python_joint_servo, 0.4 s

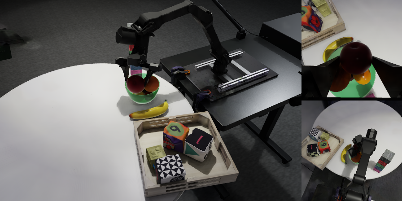R joints -3 122 112 -58 -22 -44, 498 37 113, 36 35 -87, 70 -71 0, 75. Camera 822 775 741, -35 -65 -67, -88 47 0
arm.servo_j([-0.052, 2.136, 1.957, -1.018, -0.379, -0.760])
arm.gripper.move(0.075)

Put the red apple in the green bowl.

arm.servo_j([-0.052, 2.134, 1.948, -1.011, -0.379, -0.760])
arm.gripper.move(0.086)
